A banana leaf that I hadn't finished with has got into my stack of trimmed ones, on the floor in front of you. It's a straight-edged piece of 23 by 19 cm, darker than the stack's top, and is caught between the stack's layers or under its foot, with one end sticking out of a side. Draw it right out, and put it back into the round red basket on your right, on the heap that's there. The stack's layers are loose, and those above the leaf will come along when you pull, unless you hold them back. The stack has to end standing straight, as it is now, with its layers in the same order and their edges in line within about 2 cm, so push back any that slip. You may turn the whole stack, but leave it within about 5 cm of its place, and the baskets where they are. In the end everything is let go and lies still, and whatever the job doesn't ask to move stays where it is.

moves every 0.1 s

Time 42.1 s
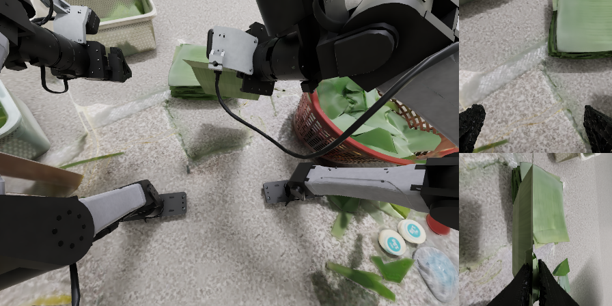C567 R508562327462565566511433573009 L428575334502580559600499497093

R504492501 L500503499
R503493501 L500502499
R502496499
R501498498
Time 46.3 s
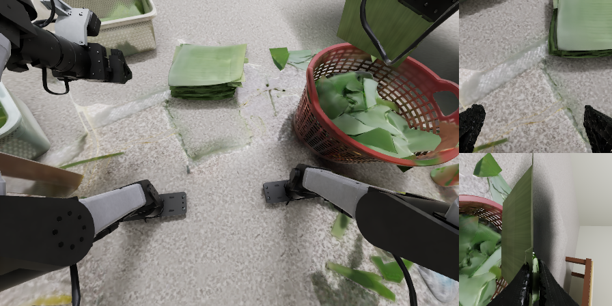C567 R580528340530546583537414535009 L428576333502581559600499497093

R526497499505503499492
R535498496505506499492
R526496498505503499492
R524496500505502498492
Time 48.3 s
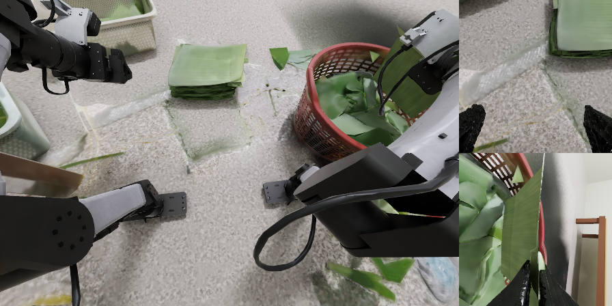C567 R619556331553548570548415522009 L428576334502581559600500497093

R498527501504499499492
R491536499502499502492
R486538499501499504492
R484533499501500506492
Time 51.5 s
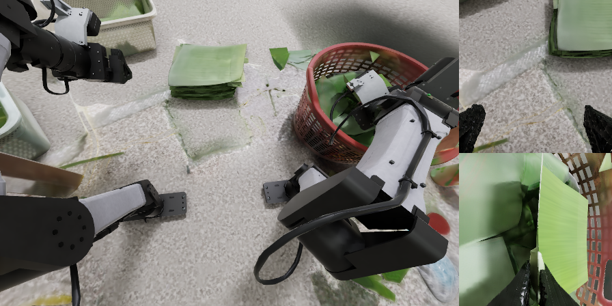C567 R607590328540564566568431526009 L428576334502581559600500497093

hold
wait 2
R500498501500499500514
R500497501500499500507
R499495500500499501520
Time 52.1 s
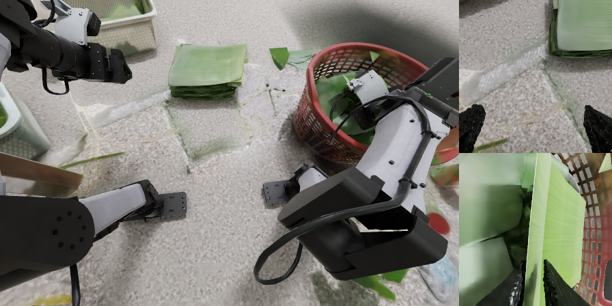C567 R607590328539564566568431526020 L428576334502581559600500497093

R499493500499500502512
R498490499498500504524
R497488498498500505517
R495487498497500507526
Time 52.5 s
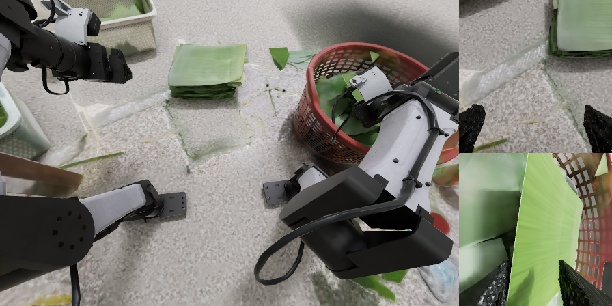C567 R607588328538565566569433527049 L428576334502581559600500497093

R493489496497500508517
R492487495496501510525
R491484494496501510516
R490478494496501510522
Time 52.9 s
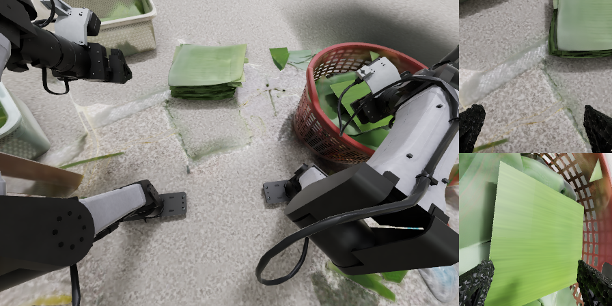C567 R605582328534568565572437529080 L428576334502581559600500497093

R489475493496501510514
R489465493496501509511
R488457492496501508500
R488450492496501507500
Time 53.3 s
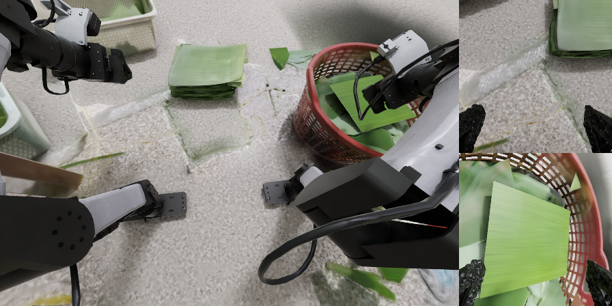C567 R604568328532569565574439529093 L428576334502581559600500497093

R487448491496501506500
R488460491495501507500
R488473491494501507500
R490493491493501508500
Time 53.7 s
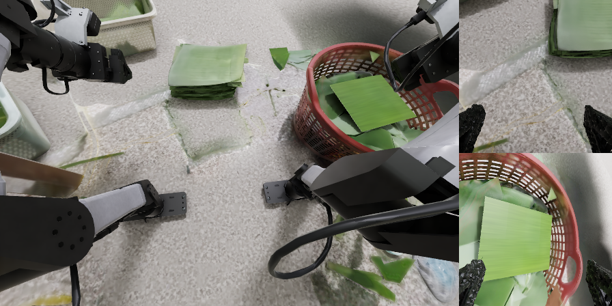C567 R602551327532568566574439528093 L428576334502581559600500497093

R492503492494501507500
R494507493495502506500
R496505495496502504500
R498503496497502503500
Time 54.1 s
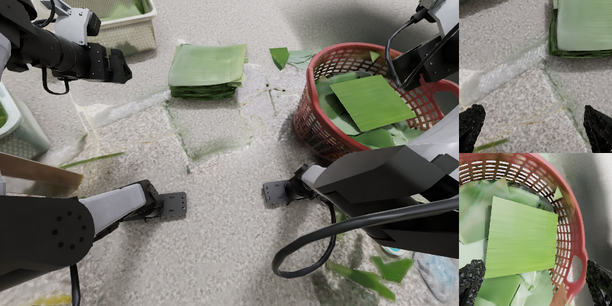C567 R601552326529571564576442530093 L428576334502581559600500497093

R499502496497501502500
R500501496498501501500
R501501497
R501501498
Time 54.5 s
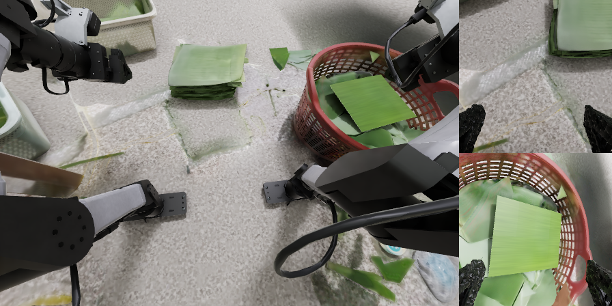C567 R600553326528573563577444531093 L428576334502581559600500497093

R502500498
R502499499
hold
hold
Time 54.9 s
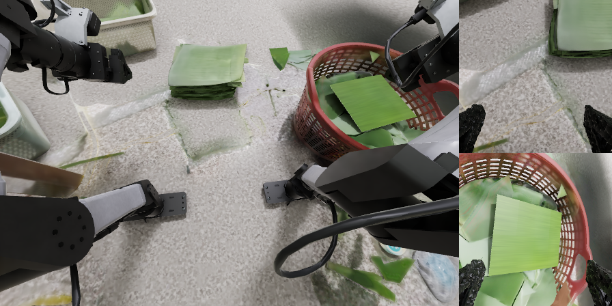C567 R600553325528573562577444531093 L428576334502581559600500497093

hold
hold
hold
hold
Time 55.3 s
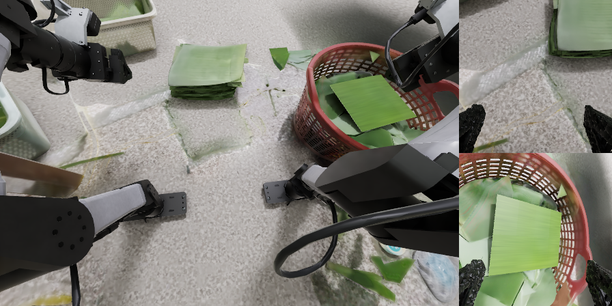C567 R600553325528573562577444531093 L428576334502581559600500497093

hold
hold
hold
hold
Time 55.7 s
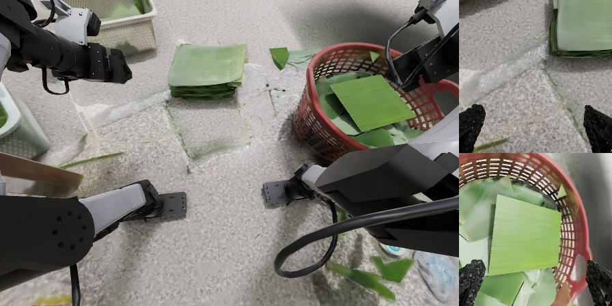C567 R600553325528573562577444531093 L428576334502581559600500497093

hold
hold
hold
hold
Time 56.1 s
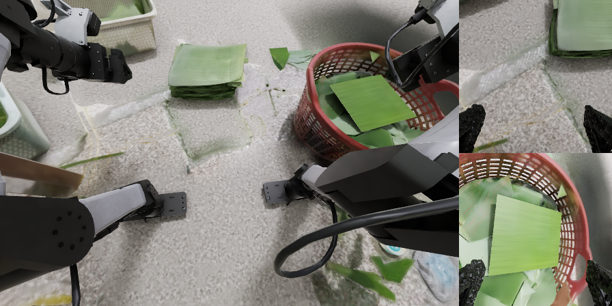C567 R600553325528573562577444531093 L428576334502581559600500497093

done
